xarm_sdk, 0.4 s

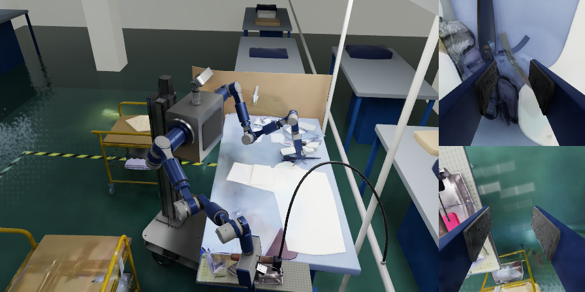R 631 -620 177, 17 2 -98, 12 -99 0, 47. L 545 423 49, 23 8 -97, 40 -91 2, 37. Base. Head 6 52. Camera 829 -1323 1284, -36 74 -56, 90 44 0
right.set_servo_cartesian([630.5, -620.2, 177.3, -179.8, -10.2, 7.1])
right.set_gripper_position(469)
left.set_servo_cartesian([544.5, 423.0, 49.4, 178.7, -13.8, 24.2])
left.set_gripper_position(361)
base.move(0.0, 0.0, 0.0)
head.move(6.0, 52.0)

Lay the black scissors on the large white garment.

right.set_servo_cartesian([630.5, -620.3, 177.4, -179.9, -10.2, 7.1])
right.set_gripper_position(458)
left.set_servo_cartesian([526.3, 456.1, 41.2, 180.0, -13.7, 30.7])
left.set_gripper_position(375)
base.move(-0.1, 0.0, 0.0)
head.move(5.9, 51.9)
